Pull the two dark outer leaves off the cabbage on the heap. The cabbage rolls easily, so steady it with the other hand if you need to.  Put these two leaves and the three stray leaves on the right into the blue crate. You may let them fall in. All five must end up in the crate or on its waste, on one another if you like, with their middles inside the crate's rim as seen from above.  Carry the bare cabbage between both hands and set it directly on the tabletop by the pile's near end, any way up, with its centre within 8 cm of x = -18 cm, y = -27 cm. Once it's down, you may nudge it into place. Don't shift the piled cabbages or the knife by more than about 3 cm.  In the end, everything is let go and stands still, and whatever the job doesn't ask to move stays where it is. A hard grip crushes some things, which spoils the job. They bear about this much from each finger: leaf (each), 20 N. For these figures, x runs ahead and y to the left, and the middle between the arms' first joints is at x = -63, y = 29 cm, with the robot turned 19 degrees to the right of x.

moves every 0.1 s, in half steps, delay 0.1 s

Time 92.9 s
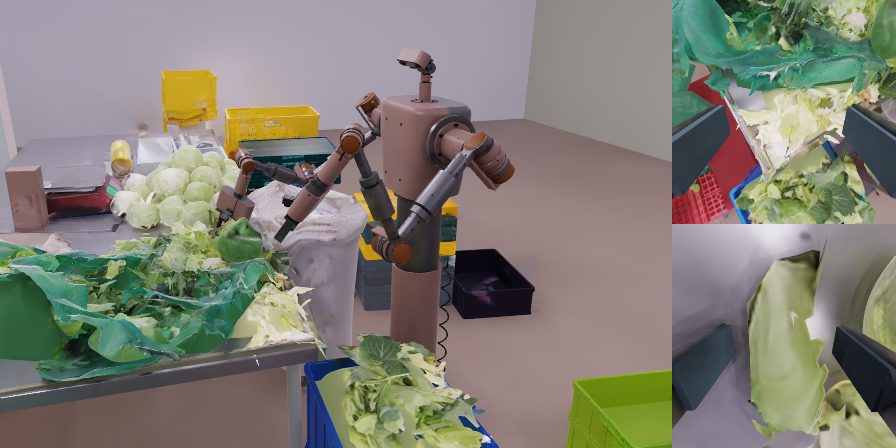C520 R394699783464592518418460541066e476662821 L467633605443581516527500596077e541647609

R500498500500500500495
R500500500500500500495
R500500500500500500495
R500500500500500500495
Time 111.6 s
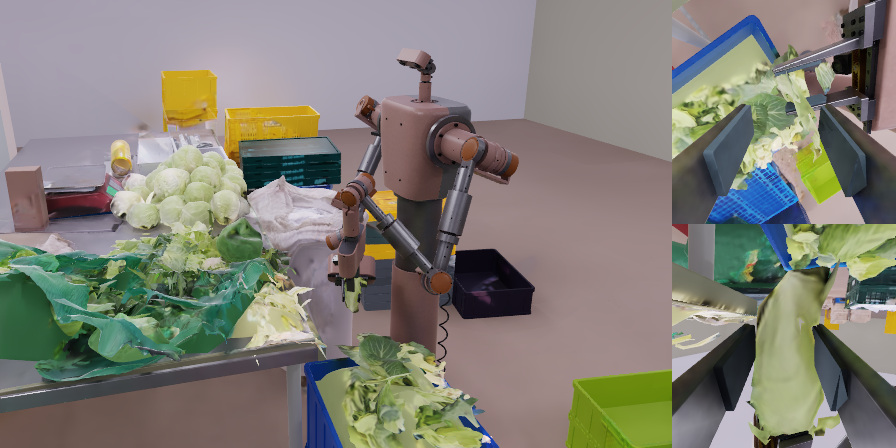C520 R512696637498533406600507500037e521677790 L513683633504596529529471591043e569668606

L500500500500500500495
L500500500500500500495
L500500500500500500495
L500500500500500500508
hold
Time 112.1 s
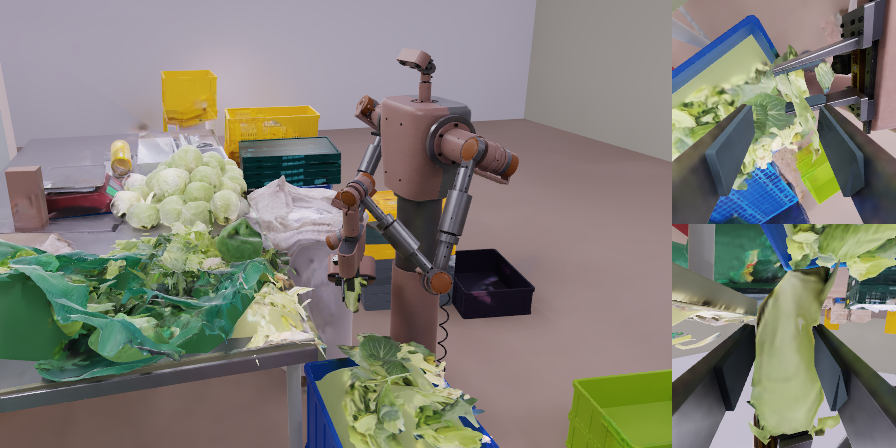C520 R512696637498533406600507500037e521677790 L513683633504596529529471591043e569668606

hold
hold
R500500500500500500528
R500500500500500500528
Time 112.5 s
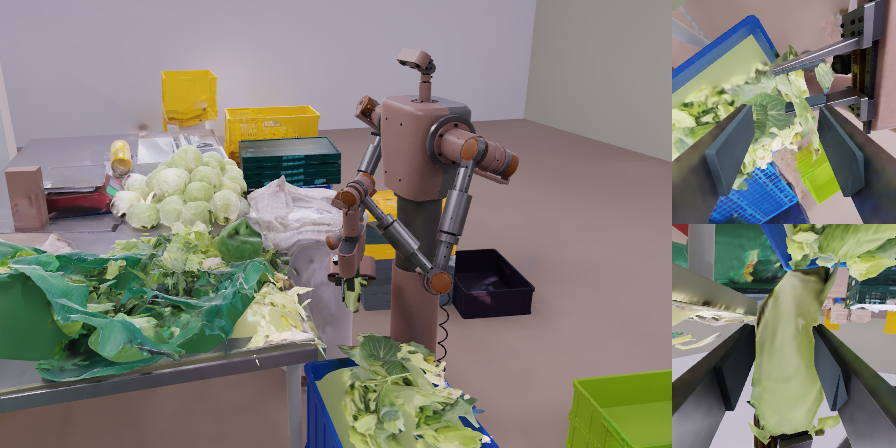C520 R512696637498533406600507500052e521677790 L513683633504596529529471591043e569668606

R500500500500500500512
hold
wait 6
R500492511
R501486522
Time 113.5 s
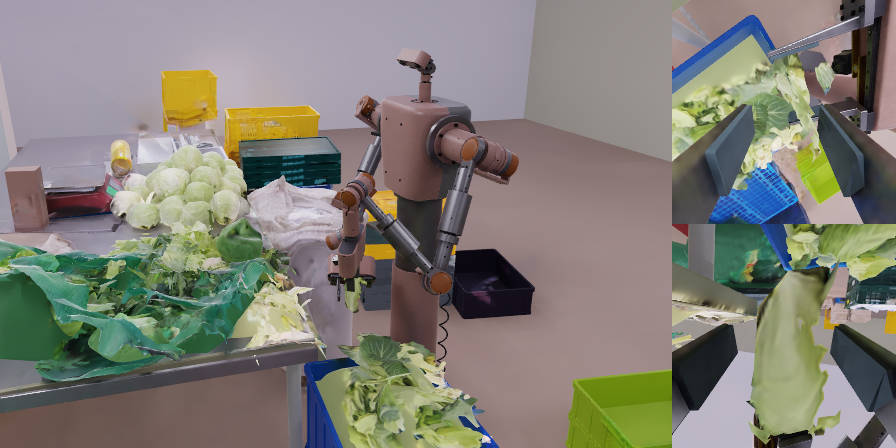C520 R512696637498532405600508501065e522678791 L513683633504596529529471591043e569668606

R498472546
R497464567499500502500
R486454572502496511500
R477452568506494519500
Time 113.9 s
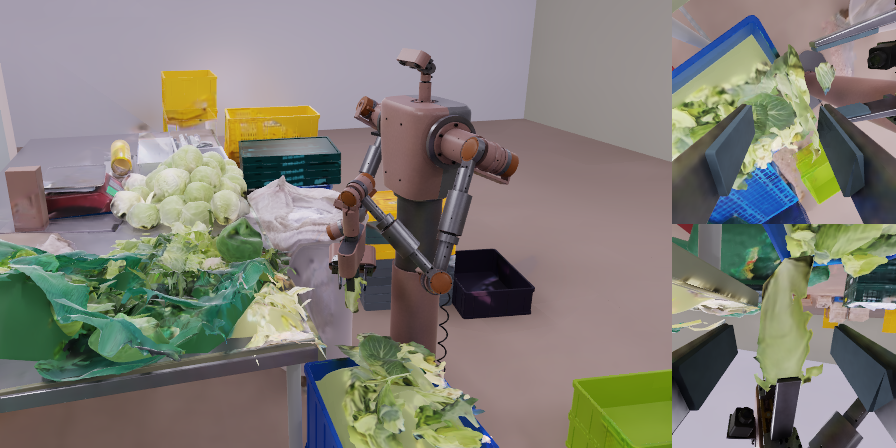C520 R513689648499534406599510503065e522681798 L513683633504596529529471591043e569668606

R465450562507492526492
R459450559509490533492
R457450559510488536491
R458448557510488536493
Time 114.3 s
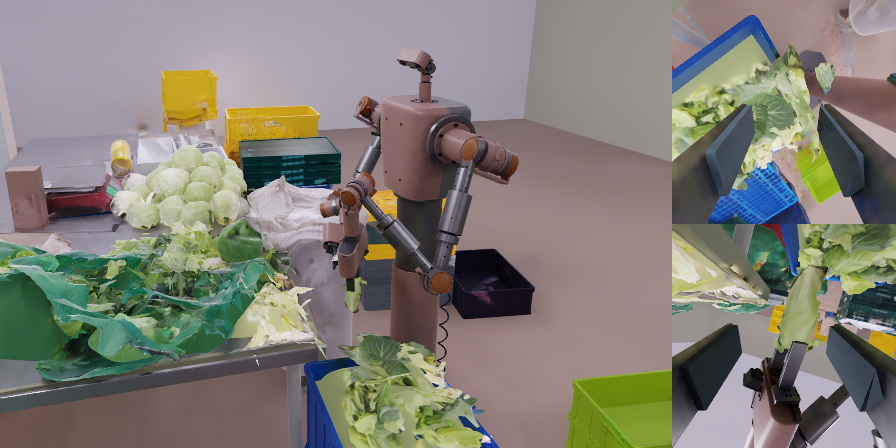C520 R505679661498539408595531511055e513681806 L513683633504596529529471591043e569668606

R456448556510488536492
R455448558510488536494
R455448558508488535492
R456448556508488535494
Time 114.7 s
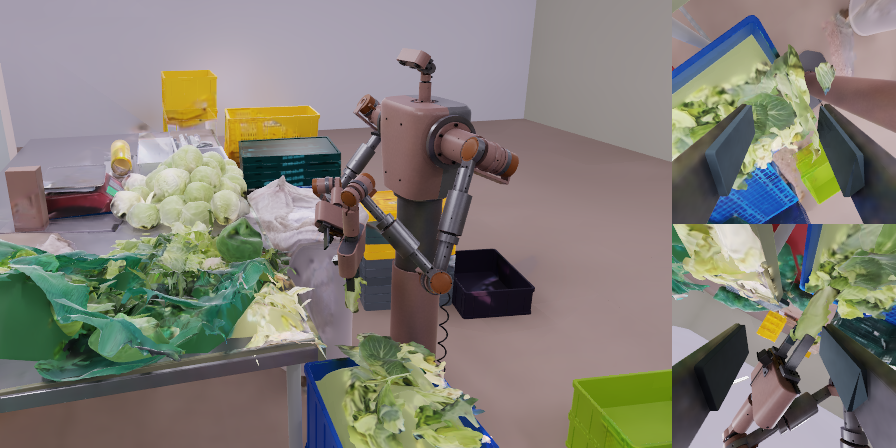C520 R497669672496545411582552522046e498676811 L513683633504596529529471591043e569668606

R456450556510490536492
R456448556510490536494
R458448557510488536492
R457450559511488534494e447464521
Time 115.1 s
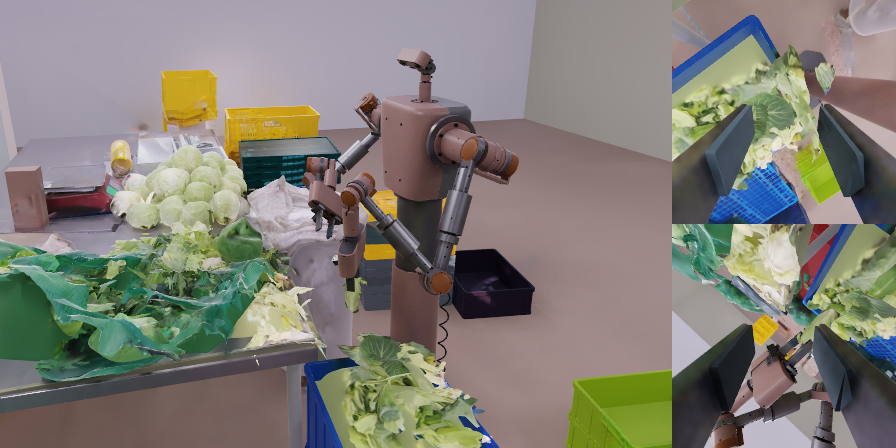C520 R489659684491550414565569533037e484669815 L513683633504596529529471591043e569668606

R455448558511488534492e454466519
R456446556509490533494
R456448556508490535492
R458450557510488536494
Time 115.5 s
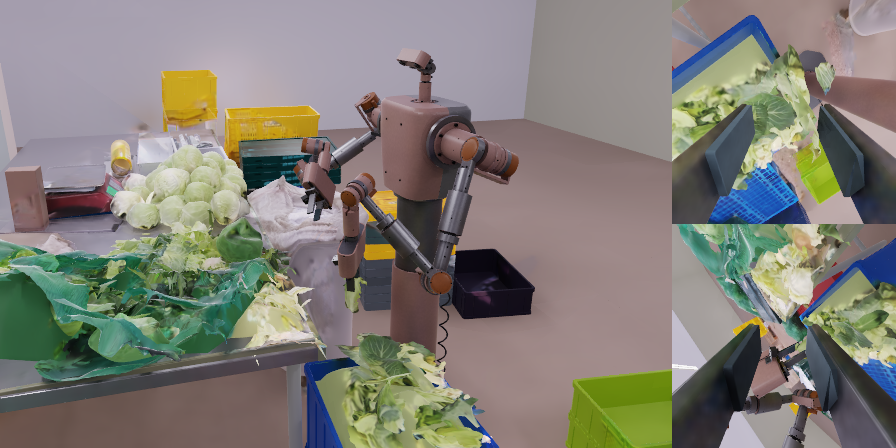C520 R480649695485554417543579544027e474661819 L513683633504596529529471591043e569668606

R458448557511488534492e472472517
R455446558509490533494e485484512
R458448557507490532492
R460450558509490533494
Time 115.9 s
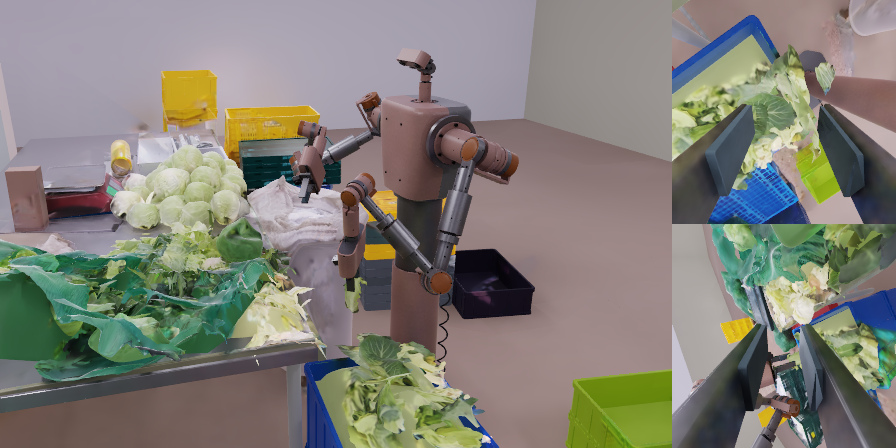C520 R472640707479555420517583553018e468655823 L513683633504596529529471591043e569668606

R455448558511490534492e482478515
R456448556510490536494e493490508
R458450555508490531495
R464452553508490531500
